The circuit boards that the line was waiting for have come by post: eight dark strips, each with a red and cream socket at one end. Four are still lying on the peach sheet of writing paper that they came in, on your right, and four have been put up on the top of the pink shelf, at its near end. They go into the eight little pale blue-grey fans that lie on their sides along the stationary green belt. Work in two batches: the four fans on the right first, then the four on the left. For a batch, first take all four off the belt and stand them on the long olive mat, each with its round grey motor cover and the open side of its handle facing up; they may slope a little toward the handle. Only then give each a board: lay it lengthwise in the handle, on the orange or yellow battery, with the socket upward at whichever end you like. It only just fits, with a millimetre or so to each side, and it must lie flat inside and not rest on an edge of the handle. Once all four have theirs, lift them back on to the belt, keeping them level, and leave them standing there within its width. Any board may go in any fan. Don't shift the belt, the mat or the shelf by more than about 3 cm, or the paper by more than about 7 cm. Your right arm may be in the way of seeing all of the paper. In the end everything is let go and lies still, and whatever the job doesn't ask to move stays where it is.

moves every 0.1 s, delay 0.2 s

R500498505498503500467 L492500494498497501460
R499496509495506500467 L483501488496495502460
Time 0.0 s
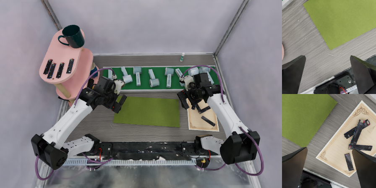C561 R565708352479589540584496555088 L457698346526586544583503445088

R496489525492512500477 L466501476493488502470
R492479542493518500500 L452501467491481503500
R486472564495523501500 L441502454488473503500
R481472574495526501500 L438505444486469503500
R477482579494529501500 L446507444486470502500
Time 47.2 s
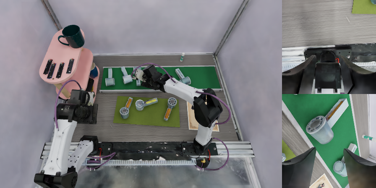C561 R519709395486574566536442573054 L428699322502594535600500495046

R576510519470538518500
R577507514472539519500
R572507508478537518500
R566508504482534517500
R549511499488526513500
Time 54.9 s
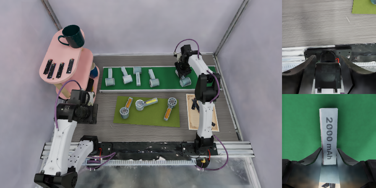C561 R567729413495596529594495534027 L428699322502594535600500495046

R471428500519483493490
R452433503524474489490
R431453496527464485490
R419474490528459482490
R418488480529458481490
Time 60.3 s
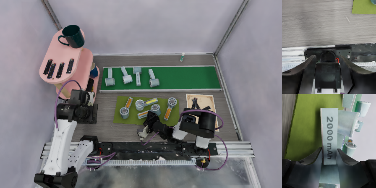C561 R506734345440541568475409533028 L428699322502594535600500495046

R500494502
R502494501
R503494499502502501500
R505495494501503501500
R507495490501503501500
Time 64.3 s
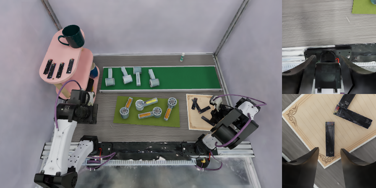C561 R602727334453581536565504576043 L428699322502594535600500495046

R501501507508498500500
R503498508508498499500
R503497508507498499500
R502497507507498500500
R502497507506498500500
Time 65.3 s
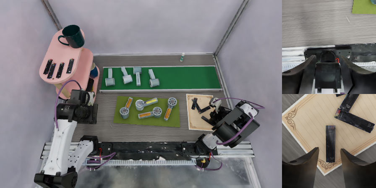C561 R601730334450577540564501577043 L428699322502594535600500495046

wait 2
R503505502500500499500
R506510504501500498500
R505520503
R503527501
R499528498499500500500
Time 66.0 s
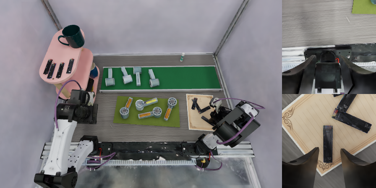C561 R602731335451577541563499577043 L428699322502594535600500495046

R499525498
R500517499
R500511499500500499500
R501506500
R501504499
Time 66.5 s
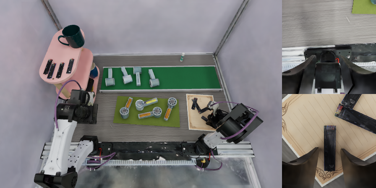C561 R601740335450576541563500577043 L428699322502594535600500495046

R500503499
R500503499
R500503499
R500503499
R500503499
R500503498
R499502498498500500466
R499502498498500500466
R499503497498500500476
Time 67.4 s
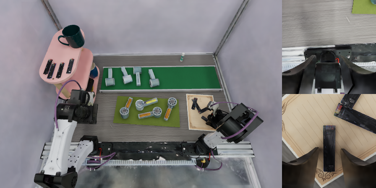C561 R601740335450576542564499577038 L428699322502594535600500495046

R500503496498500499488
R500503497498500499488
R500503496498500499488
R498500495497500500490
R497497494497500501490
R495490493496500502490
R493483492495500502490
R494470493495500502490
R496457495495500502490
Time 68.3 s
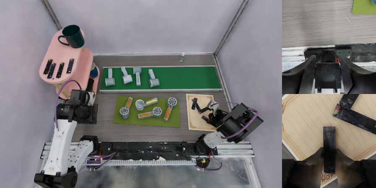C561 R601740335450576542564499577022 L428699322502594535600500495046

R497449510496497499490
R492447520495495497490
R475456534494489496490
R464464543493487496490
R448472547494484495490
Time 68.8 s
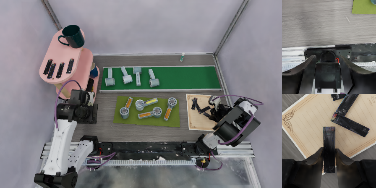C561 R601729337450578538561500579022 L428699322502594535600500495046

R438477548494484495490
R429481543496485495490
R426482540498487496490
R424480532501489496490
R421479527503490497490
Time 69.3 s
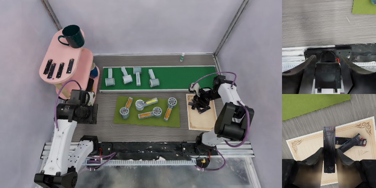C561 R579721354446583515533504594022 L428699322502594535600500495046

R418479518504491498490
R416478512504492500490
R415478503505492501490
R415477498505493502490
R415477489505493503490
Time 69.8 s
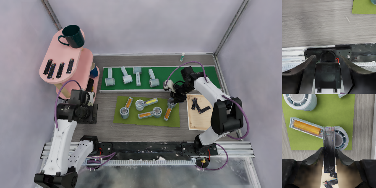C561 R543717359448585500508505600022 L428699322502594535600500495046

R416476483505493505490
R418476477505493506490
R419476473505493508490
R429484475506494509490
R438493478505496509490
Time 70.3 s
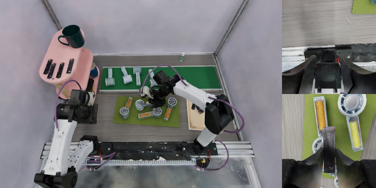C561 R514715350448585491491505599022 L428699322502594535600500495046

R457505488505498508490
R472515495504500507490
R488521501503501504490
R497520505502501503490
R498513508503501504490
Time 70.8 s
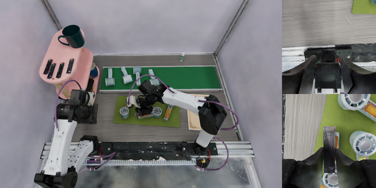C561 R495718338445583486480503598022 L428699322502594535600500495046

R499509511504501505490
R499506511504501505490
R499503512504501505490
R497499511504500505490
R496498509503500504490
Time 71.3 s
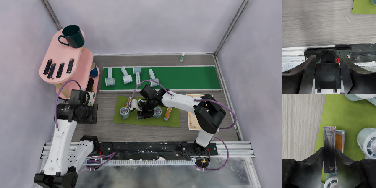C561 R498727338447583486482505598022 L428699322502594535600500495046

R494495508503499504490
R494494507503499504490
R494494506503499504490
R494493506503499504490
R494493506503500504490
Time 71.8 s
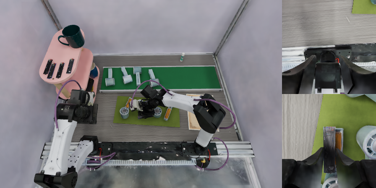C561 R499729339447583487482504598022 L428699322502594535600500495046

R494493506503500504490
R494493506503500504490
R496494504502500503490
R497495503
R498495501
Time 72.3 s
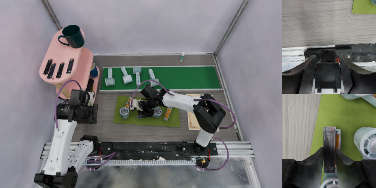C561 R498728340445583488482502598022 L428699322502594535600500495046

R499496500
R499496500
R499496500
R499496500
R499496500
R499496500
R499497500
R499498500
hold
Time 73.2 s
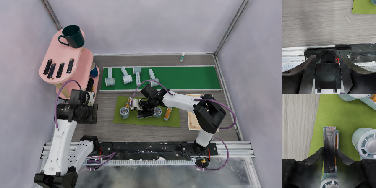C561 R497728340444582489482501598022 L428699322502594535600500495046

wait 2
R500501501
R500502502500499501490
R501504504
R502506505
R504507505
R505507503
R506508501
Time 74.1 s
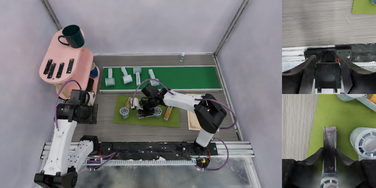C561 R498727341443581489482501598022 L428699322502594535600500495046

R507509500
R507509499
R507509498
R505508497
R504508496
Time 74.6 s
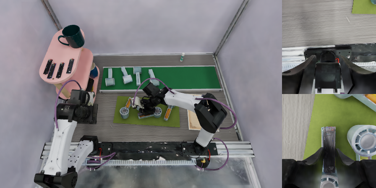C561 R499727343442581489481500598022 L428699322502594535600500495046

R504507496
R503507497
R503506497
R501504499
R501503499
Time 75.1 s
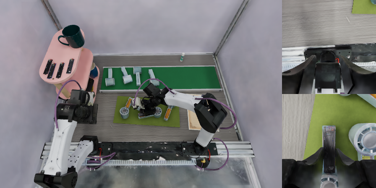C561 R500729343443581489481500598022 L428699322502594535600500495046

hold
hold
hold
hold
R500501500500500499514
R500501500500500499512
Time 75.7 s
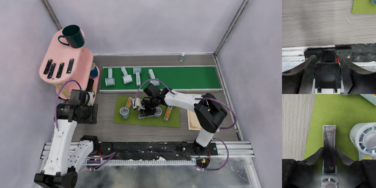C561 R500729342443581488481501598022 L428699322502594535600500495046

R500501500500500499510
hold
hold
hold
hold
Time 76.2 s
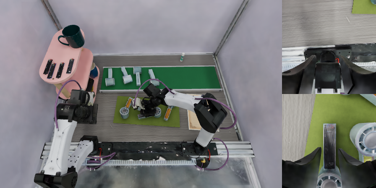C561 R500729342443581488481501598033 L428699322502594535600500495046

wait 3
R502499500
R503497499499500498500
R506490498
R508484497498500497500
R510472503499502499500
R512462509501504501500
R522458521503510502500
R531456529504515503500
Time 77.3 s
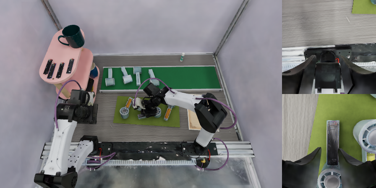C561 R502728341446583486481504598033 L428699322502594535600500495046

R545463538504523503500
R556472543503529503500
R568481542502534502500
R575490536501537501500
R580497527500538501500
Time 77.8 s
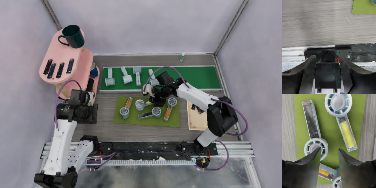C561 R514716354441581501502500600033 L428699322502594535600500495046

R580497524501539502500
R580496520502539502500
R581495517503540502500
R581496509504541502500
R582497504505541502500
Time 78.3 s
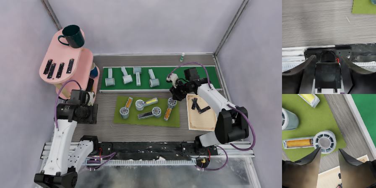C561 R549714366450581531553501585033 L428699322502594535600500495046

R577503500506539502500
R572507500508536502500
R556520500507529501500
R543530500506523500500
R525535501505514500500
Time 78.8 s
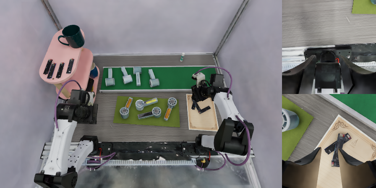C561 R580717365470578554588500548033 L428699322502594535600500495046

R513536501504508500500
R506529501503505500500
R503522501502504500500
R503509503503503499500
R503503505503503499500
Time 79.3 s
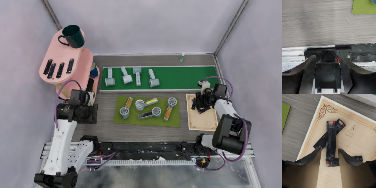C561 R587731362477579557594502535033 L428699322502594535600500495046

R503501504503503499500
R502502502502503500500
R502502501
R502502501
R502502501
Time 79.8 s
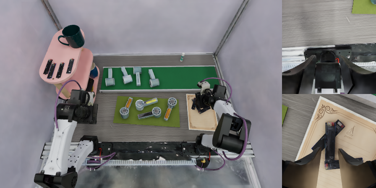C561 R588732362478578559594501534033 L428699322502594535600500495046

R502501501
hold
hold
hold
hold
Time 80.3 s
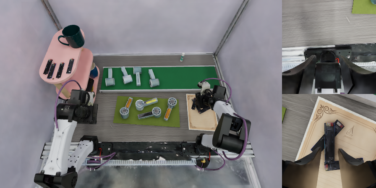C561 R588733363479577560595500533033 L428699322502594535600500495046

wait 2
R500504503501499499500
R501507506
R500515504
R499521501
R498518499500499500500
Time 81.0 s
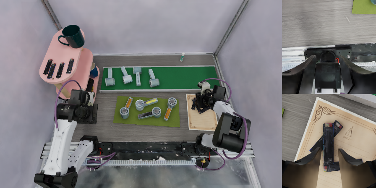C561 R588734363479577560595500532033 L428699322502594535600500495046

R498512500
R500502504
R499501503
hold
R499501500
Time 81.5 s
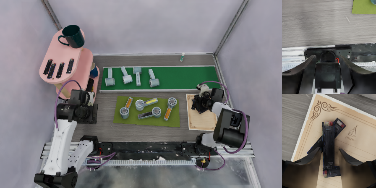C561 R588739363479577560595500532033 L428699322502594535600500495046

R499502500
R498502500
R498502500
R499501499
R499501499
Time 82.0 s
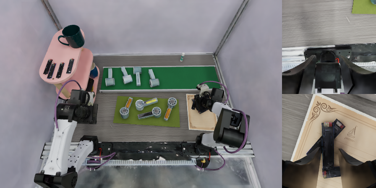C561 R588739363480577561595500532033 L428699322502594535600500495046

R498501498
R498501498
R498501498
R499501498
R499501498
R499501498
R499501498
R499501499
R499501498
R499501498
R499501499
R499501499
R499501499
R499501499
R499501499
R499501499
R499501499499500500476
R499501499499500500476
R500501499499500499483
R501501499499500499488
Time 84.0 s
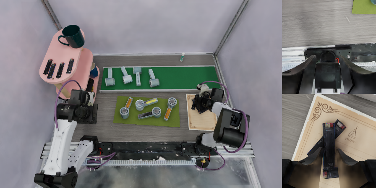C561 R588739363479577561595501533024 L428699322502594535600500495046

R501501499499500499488
R502501499499501499488
R501499498498500499490
R500498496
R499492494496500500490
R497488492495499501490
R491479495494492501490
R486470502495486500490
R473461515497474499490
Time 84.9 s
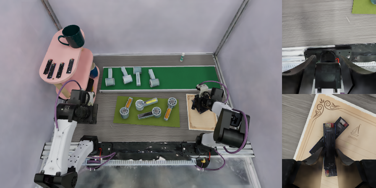C561 R587739362478578558594502533022 L428699322502594535600500495046

R462455526500465500490
R446455530501455501490
R435458528500449503490
R425459522501446505490
R420459517501445507490
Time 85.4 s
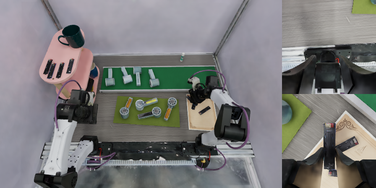C561 R575728367462584539576504564022 L428699322502594535600500495046

R417460507502445509490
R415460500502446511490
R414462494503448512490
R414463490504451514490
R424474489505458514490
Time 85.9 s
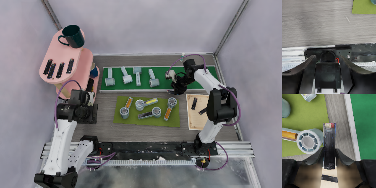C561 R545718375444583503517507598022 L428699322502594535600500495046

R434485489506466514490
R453500491505477512490
R466508495505485510490
R477511498503493509490
R484514498502497508490
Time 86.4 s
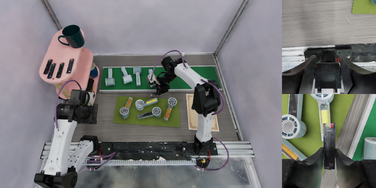C561 R520716372442579478469504595022 L428699322502594535600500495046

R485514498501499508490
R484511500502499508490
R483506501502500508490
R483503501502500508490
R485500501501501507490
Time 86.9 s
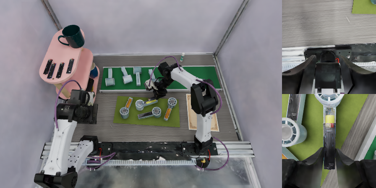C561 R517725369443578475464504593022 L428699322502594535600500495046

R487498501500501507490
R489495502500502507490
R490494502500502507490
R491493502500502506490
R490491503500502507490
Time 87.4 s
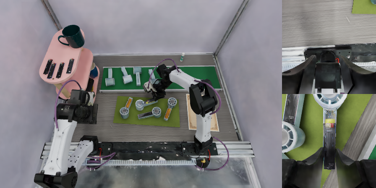C561 R515728368443578475463503593022 L428699322502594535600500495046

R490490503500502507490
R490490503500501507490
R492491502500501506490
R494492502500501504490
R497494502
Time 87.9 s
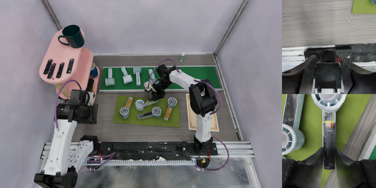C561 R514727368441576475463502593022 L428699322502594535600500495046

R499495502
R500496502
R500496502
R500496502
R501496502
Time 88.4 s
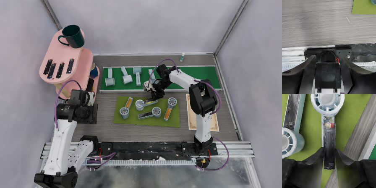C561 R513727368438575474464502593022 L428699322502594535600500495046

R501497502
R501497502
R500497502
R500497502
R500497502
R500497502
R500497502
R500498502
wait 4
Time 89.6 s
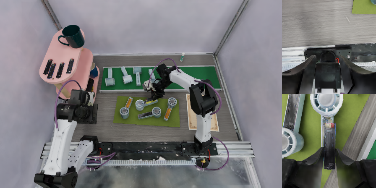C561 R513726368438574475464501593022 L428699322502594535600500495046

hold
R501502500501500499490
R501504500501501498490
R499506498502501497490
R498508496502500496490
R496509493501500496490
R495511490499499497490
R496512490498500497490
R497512490498500498490
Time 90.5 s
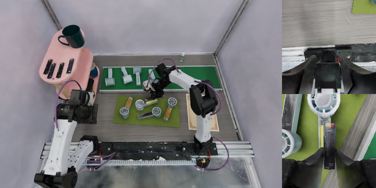C561 R512725369439576478464499593022 L428699322502594535600500495046

R497512490498500497490
R497512490498500498490
R497511491
R498512491
R500511492
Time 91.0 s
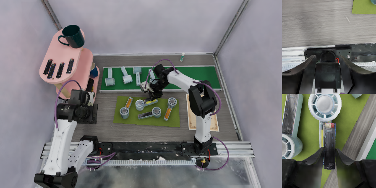C561 R510726368440577478464499593022 L428699322502594535600500495046

R501510492
R501509492
R501509492
R501509492
R501508494
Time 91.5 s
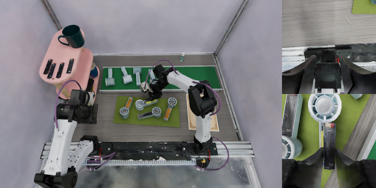C561 R509726368440577478465499593022 L428699322502594535600500495046

R500505497
R500502500
hold
hold
hold
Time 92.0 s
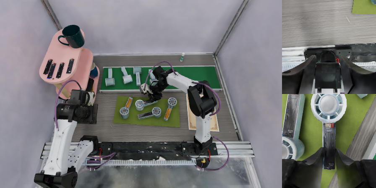C561 R509728366441577477464501593022 L428699322502594535600500495046

R500501499
R499500498
R500500498
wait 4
R499499499500500500514
R499499499500500500512
R499499499500500500510
hold
hold
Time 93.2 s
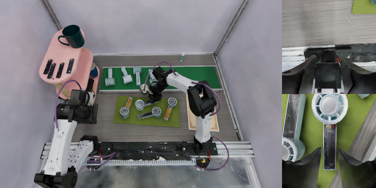C561 R509729365441577476464501593033 L428699322502594535600500495046

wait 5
R502498500
R503496498499500499500
R506489497498500498500
R508483496497500498500
R515474501497504495500
R520465508499508494500
R531464515500518489507
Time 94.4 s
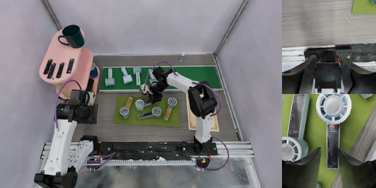C561 R510728364442577475464503593033 L428699322502594535600500495046

R543467518499527485507
R555478515497537481505
R562487514495545479500
R566494509494550479500
R569501504492554479500
